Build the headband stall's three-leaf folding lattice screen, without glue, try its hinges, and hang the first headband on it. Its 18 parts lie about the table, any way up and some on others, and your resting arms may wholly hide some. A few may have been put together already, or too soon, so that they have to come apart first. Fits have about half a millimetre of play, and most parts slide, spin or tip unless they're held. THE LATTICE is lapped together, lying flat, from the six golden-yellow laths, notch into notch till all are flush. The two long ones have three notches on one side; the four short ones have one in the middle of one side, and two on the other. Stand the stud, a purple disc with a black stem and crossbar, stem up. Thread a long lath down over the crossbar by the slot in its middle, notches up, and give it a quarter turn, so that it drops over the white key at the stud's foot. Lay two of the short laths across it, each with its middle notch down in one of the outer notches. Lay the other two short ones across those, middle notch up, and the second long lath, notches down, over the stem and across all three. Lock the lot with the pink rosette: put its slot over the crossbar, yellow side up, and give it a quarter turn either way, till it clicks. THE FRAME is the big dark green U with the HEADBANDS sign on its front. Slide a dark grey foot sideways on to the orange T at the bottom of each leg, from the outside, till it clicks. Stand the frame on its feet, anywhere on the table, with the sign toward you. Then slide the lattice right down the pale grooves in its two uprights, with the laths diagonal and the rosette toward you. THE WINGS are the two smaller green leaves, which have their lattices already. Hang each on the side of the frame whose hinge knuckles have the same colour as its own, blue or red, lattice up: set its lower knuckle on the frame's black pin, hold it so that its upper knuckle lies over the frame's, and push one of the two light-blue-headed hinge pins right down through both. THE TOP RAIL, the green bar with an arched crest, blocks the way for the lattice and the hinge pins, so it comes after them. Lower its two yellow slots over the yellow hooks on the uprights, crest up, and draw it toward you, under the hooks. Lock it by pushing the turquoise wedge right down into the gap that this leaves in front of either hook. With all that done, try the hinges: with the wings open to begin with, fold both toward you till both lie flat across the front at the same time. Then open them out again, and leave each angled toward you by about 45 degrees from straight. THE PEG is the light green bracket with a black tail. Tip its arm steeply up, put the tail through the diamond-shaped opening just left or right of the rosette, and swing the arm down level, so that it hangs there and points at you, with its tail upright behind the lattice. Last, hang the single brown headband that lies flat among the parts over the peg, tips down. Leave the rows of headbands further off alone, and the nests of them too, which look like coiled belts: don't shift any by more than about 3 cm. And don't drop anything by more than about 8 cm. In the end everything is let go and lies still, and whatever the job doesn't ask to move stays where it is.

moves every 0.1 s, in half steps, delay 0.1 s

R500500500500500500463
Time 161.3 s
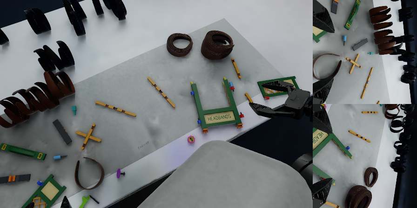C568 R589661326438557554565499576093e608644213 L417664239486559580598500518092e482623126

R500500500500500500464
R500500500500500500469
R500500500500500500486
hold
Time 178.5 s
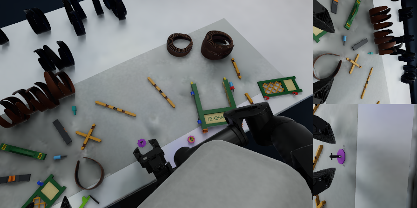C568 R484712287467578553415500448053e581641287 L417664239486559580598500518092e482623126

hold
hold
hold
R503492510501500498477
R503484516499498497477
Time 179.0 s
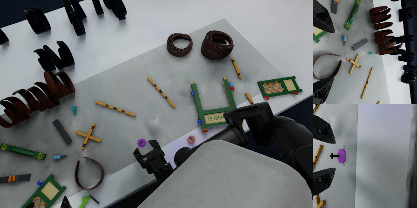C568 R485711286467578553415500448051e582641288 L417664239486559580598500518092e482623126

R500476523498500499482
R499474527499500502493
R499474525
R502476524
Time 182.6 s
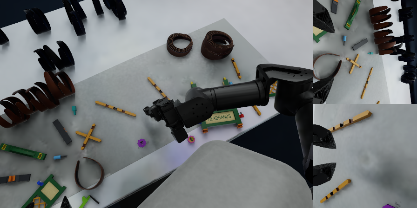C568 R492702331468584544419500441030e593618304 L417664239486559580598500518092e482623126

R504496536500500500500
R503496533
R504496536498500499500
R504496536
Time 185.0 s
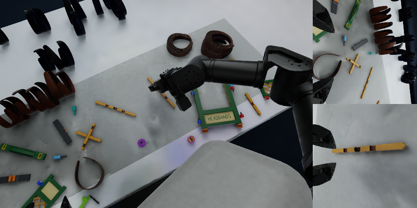C568 R496706359468586540422499438030e587612309 L417664239486559580598500518092e482623126

R497504509
R497502508
R497502508
R497502508
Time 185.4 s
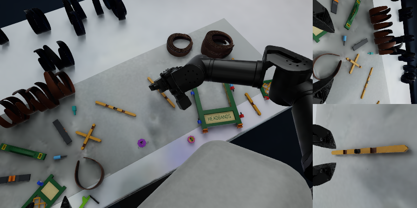C568 R497707361468586539422500438030e587612309 L417664239486559580598500518092e482623126

R497504508
R497504508498498499500
R497504508
R497500509
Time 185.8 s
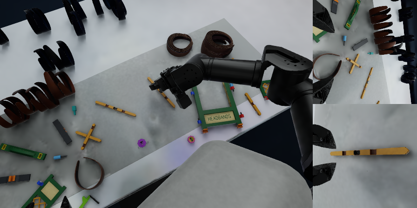C568 R497708362468587539422499437030e586612309 L417664239486559580598500518092e482623126

R497502508
R497502508
R497502508
R498502506
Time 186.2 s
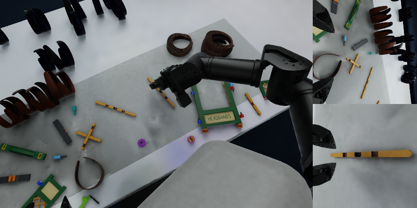C568 R497709363468587539422499437030e585612309 L417664239486559580598500518092e482623126

R497500503
R496498501
R496498501
R496498501
hold
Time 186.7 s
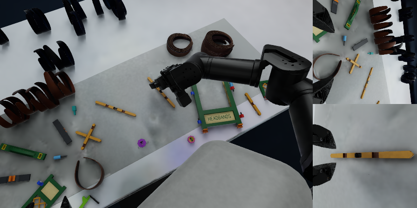C568 R497709364468587539422499437030e584612309 L417664239486559580598500518092e482623126

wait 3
R499508504
R498514506
R500516506
R501514504
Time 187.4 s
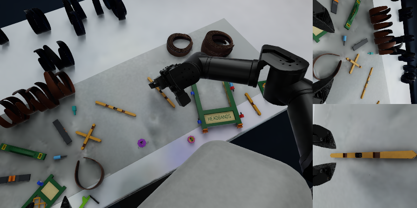C568 R496710365468587538422499437030e583612309 L417664239486559580598500518092e482623126

R499512504
R496512505
R496512505
R499512504
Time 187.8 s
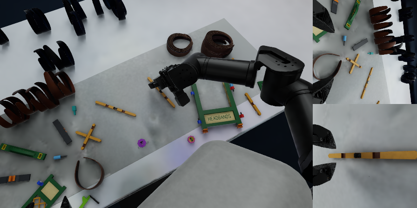C568 R496712366468587538422499437030e581613309 L417664239486559580598500518092e482623126

R499512504
R497510501
R499508502
R499508502
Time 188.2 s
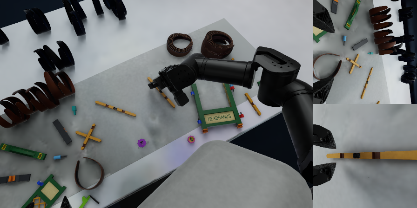C568 R495714366468587538422499437030e579614309 L417664239486559580598500518092e482623126

R499510504
R497510503
R497508501
R499508502
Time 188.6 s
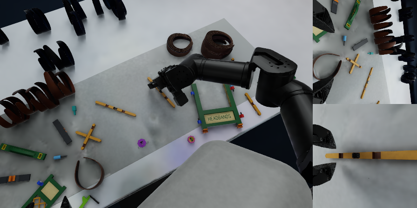C568 R495715367468587538422499437030e578614309 L417664239486559580598500518092e482623126

R499510504
R499510504
R497510501
R499508502
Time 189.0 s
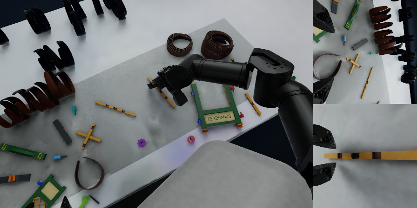C568 R494717368468587538422499437030e577615309 L417664239486559580598500518092e482623126

R500504500501500498470
R502502501501500498470
R500502500500500500479
R502502501500500500489
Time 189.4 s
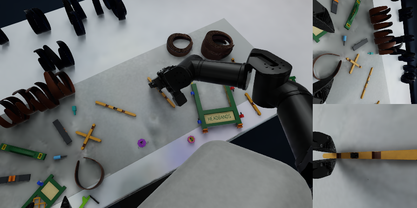C568 R494717368468587539422500437012e576615308 L417664239486559580598500518092e482623126

R502502501500500500489
R502500501500500500489
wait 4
R500488500
R500476500
R499468502
R495464502
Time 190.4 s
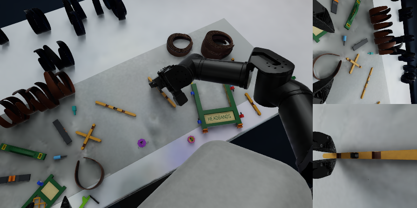C568 R495715368469587538422500437012e577614309 L417664239486559580598500518092e482623126

R496464501
R496476501
R497488503
hold
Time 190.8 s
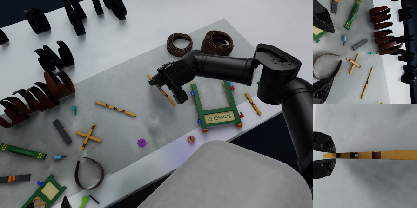C568 R494711368468587538422500437012e579612310 L417664239486559580598500518092e482623126

hold
hold
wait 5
R478494485502492501490e493496502
R416478444507466505490e478486507
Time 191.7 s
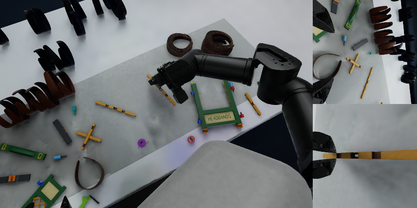C568 R494710368468587538423500437012e578611310 L417664239486559580598500518092e482623126

R349460377511432510490e459472513
R315452301511404510490e445456516
R345462241511388506490e436444517
R409480207508382501490e438436513
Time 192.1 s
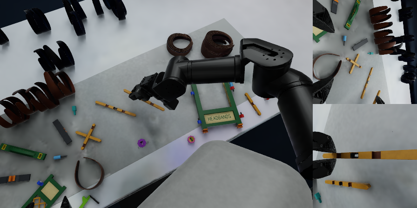C568 R465702338446582522464501407012e571605312 L417664239486559580598500518092e482623126

R495504211503386491490e445432510
R560520247502398484490e451436506
R588522317500422483490e463446501
R573518394500452487490e477466500
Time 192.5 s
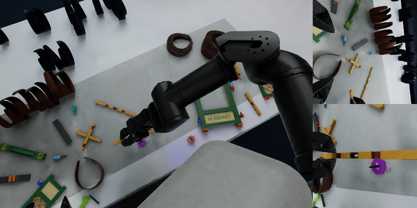C568 R464702284450584481539502408012e561593314 L417664239486559580598500518092e482623126

R535510462500480494490e489486500
R508502490
hold
hold
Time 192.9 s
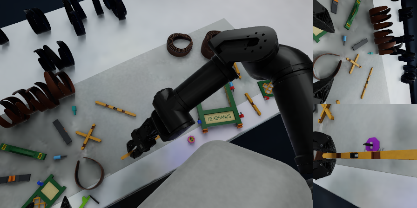C568 R471703275457586474552500414012e558590314 L417664239486559580598500518092e482623126

hold
R494506506
R489508517
R491508518
R493508514
R491510514501498498490
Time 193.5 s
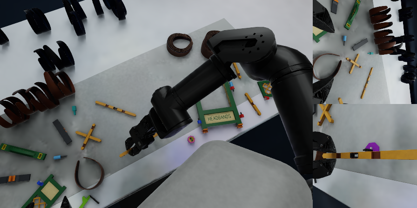C568 R469704278457586474552500415012e557590314 L417664239486559580598500518092e482623126

R490510516
R495514509
R499516502
R503518499e505522498
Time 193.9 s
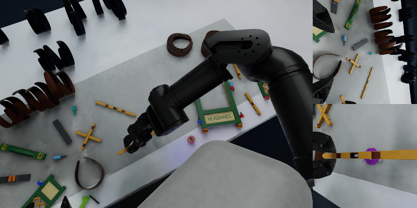C568 R468706281457587474552500415012e556591313 L417664239486559580598500518092e482623126

R503516499e507522498
R501514498
R500512500
R499510502
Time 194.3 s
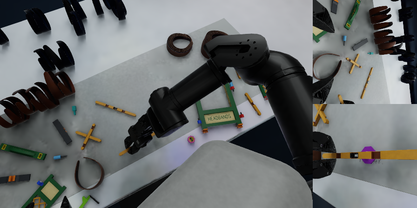C568 R468709280458587474553500415012e556594313 L417664239486559580598500518092e482623126

R500510500
R501510498
R501512498
R501510498
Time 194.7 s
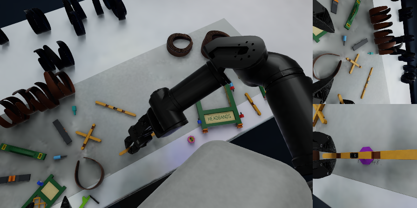C568 R468710281458587474552500415012e556595313 L417664239486559580598500518092e482623126

R503510499
R501510498e507516498
R501510498e507518498
R500508500
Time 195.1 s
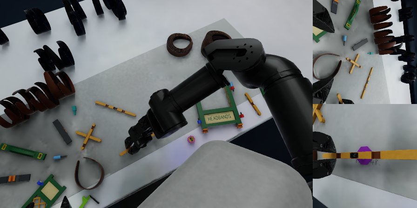C568 R468712280458587474553500415012e556597313 L417664239486559580598500518092e482623126

R501508503
R501510503
R500510500
R500508500
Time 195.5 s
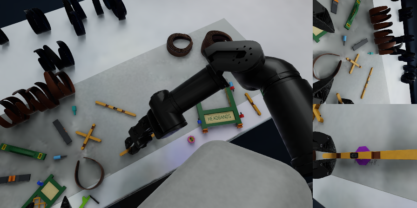C568 R468714280458587474553500415012e556599312 L417664239486559580598500518092e482623126

R501506498
R503504499
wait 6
R495502509501512496490
R488504515502526494490
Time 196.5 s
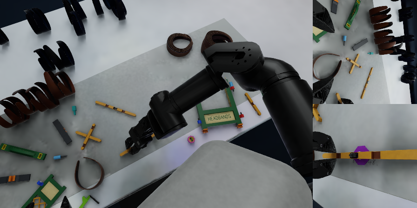C568 R468715281458587475551500414012e556600312 L417664239486559580598500518092e482623126

R484500515503536497490
R486498516502538501490
R490498516499538502490
R494498521500540500490
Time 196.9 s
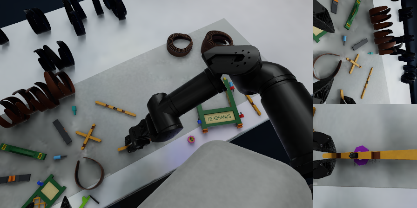C568 R465715285455588488528501404012e556603311 L417664239486559580598500518092e482623126

R497498520500540500490
R498496518499538502490
R499498519499538502490
R499498519500540500490
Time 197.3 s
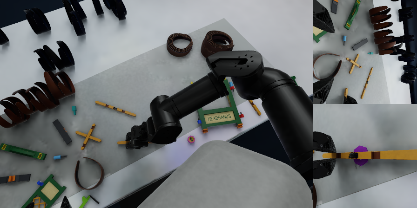C568 R465715290453588502499502400012e560608310 L417664239486559580598500518092e482623126

R501498520500540500490
R503498520499538502490
R508498520499538502490
R509498516500538500490
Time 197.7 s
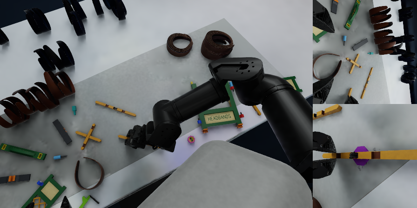C568 R465715295455588516471503404012e562613308 L417664239486559580598500518092e482623126

R504498508500524500490
R504500506499520502490
R507498511499526502490
R509500510498524499490
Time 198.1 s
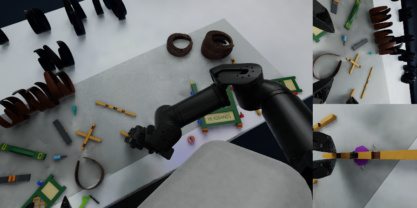C568 R467715298459587526453503412012e564617307 L417664239486559580598500518092e482623126

R507498509500522500490
R507498511500522500490
R507500505498520499490
R504498506500518500490
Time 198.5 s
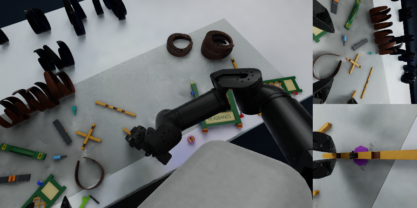C568 R469715300464587532439504421012e565621305 L417664239486559580598500518092e482623126

R504498506500516500490
R505498504500516500490
R505498504499516502490e506518489
R504498501499514502490
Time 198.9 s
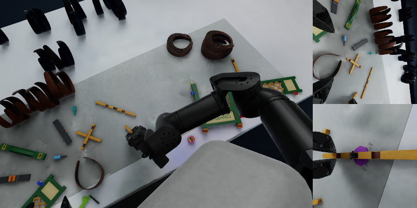C568 R470715302468587537430504429012e565623303 L417664239486559580598500518092e482623126

R505498504500514500490
R505498504500512500490
R503498503500512500490
R505498504500512500490
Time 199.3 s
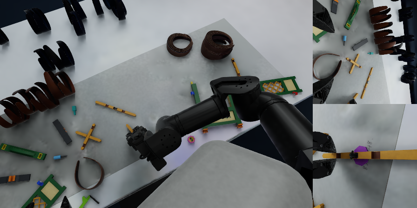C568 R471715303471587540423504436012e565626302 L417664239486559580598500518092e482623126

R505498504500514500490
R508498503500514500490
R506500502500514500490
R504500501500512500490
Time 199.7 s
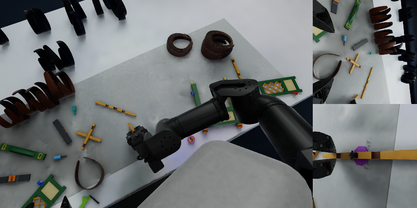C568 R472715304475587543418504444012e565628300 L417664239486559580598500518092e482623126

R500498500500506500490
hold
hold
hold
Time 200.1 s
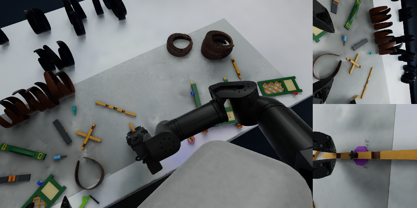C568 R473715304477587544415504447012e565629299 L417664239486559580598500518092e482623126

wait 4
R503502503497504503490
R505502504496510505490
R509504505498512506490
R506504500499506504490
R504506499
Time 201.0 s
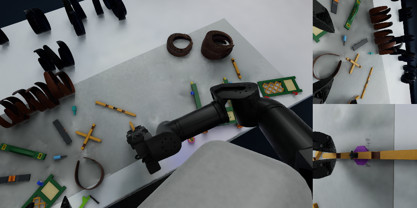C568 R473715305476587544412501452012e566630299 L417664239486559580598500518092e482623126

R500506500
R500506500
R500508500
R499508497
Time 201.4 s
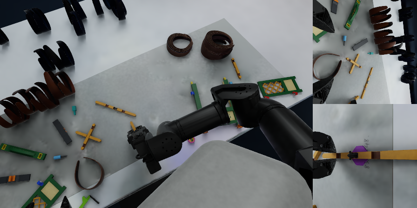C568 R473716305476587544412500452012e567630298 L417664239486559580598500518092e482623126

R501506498
R501504496
R501504498
R501504498
R501504496
R501504496
R501502498
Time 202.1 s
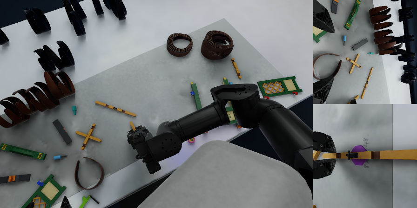C568 R473717305476587544412500452012e567631298 L417664239486559580598500518092e482623126

R501502498
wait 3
R500500500
R500500500500500500514
R500500500500500500514
R500500500500500500511
R497496503500500500505
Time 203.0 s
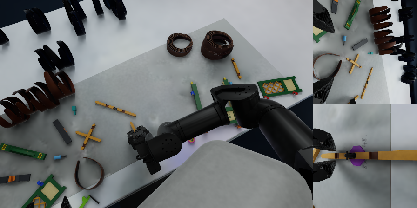C568 R474717305476587544412500452022e567631298 L417664239486559580598500518092e482623126

R497496503
R497496503
R499496504
R501486496
R505476491
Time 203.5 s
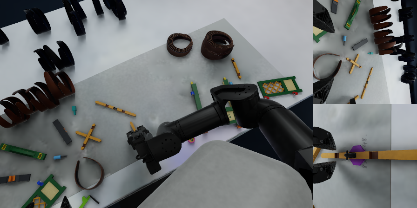C568 R473717304476587544412500452024e567631298 L417664239486559580598500518092e482623126

R507474488
R508474490
R509474488
R506484494
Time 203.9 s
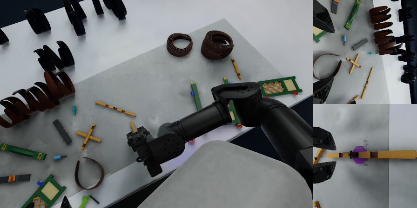C568 R474712302476587544412500452024e568630299 L417664239486559580598500518092e482623126

R503482499500500500506
R502474501500502500506
R499474502
R502488501
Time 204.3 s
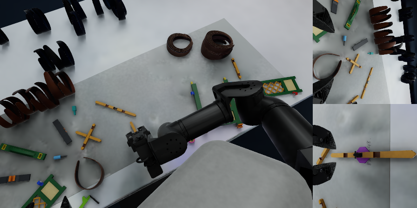C568 R475707301476587544412500452029e569629300 L417664239486559580598500518092e482623126

R504498501
hold
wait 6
R497500501495502502500e502500501
R489500502484512509500e508504496
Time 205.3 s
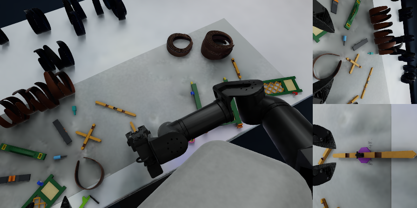C568 R475707301476587543412500453030e569629300 L417664239486559580598500518092e482623126

R476496508472528518500e514512492
R467492520459542525500e522516487
R464484540451552535500e531518486
R466474569448564543500e538520482
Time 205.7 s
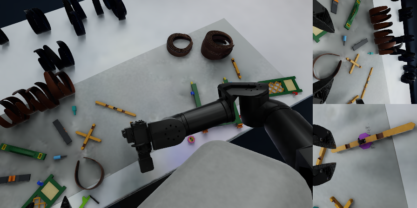C568 R469705303471592527406477476030e572631298 L417664239486559580598500518092e482623126

R478470596447574545500e542522479
R497468625449580545500e542520477
R524470651454584545500e547518477
R553478664460586541500e547516477
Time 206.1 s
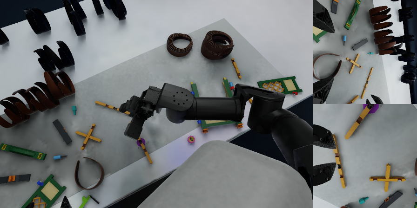C568 R465698323451586514423450538030e580634295 L417664239486559580598500518092e482623126

R578486660466582534500e544514478
R590494644473572528500e540510478
R594500622479562522500e535508481
R582504590484546515500e527504484
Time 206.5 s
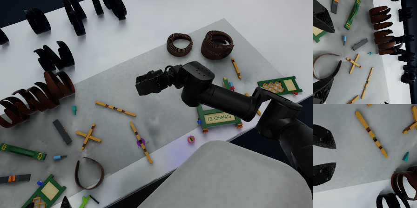C568 R480695353441577525470451581030e589637291 L417664239486559580598500518092e482623126

R554506551490528509500e516502491
R523504523497512503500e508502496
R505502504
hold
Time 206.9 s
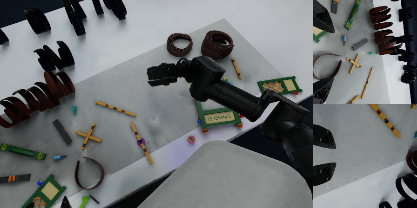C568 R489696363442575530487454588030e592637289 L417664239486559580598500518092e482623126

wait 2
R508502507499504502500e503502497
R532504529495518507500e509502493
R569508557490534511500e519502490
R614514580485550512500e529502485
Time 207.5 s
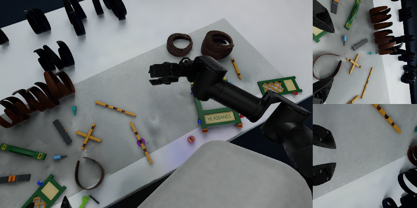C568 R493696366441574533496457590030e594637288 L417664239486559580598500518092e482623126

R652520592482562515500e537502480
R686526591479572516500e543500475
R719534582478578513500e548498473
R739534562476580513500e551494470
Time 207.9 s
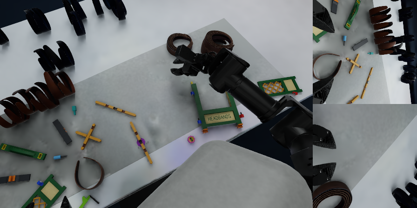C568 R524700384452574547541472586030e601637284 L417664239486559580598500518092e482623126

R749536535476580513500e554492469
R743530510478576509500e552490468
R729526486476570506500e550488469
R699516473480562508500e546486472
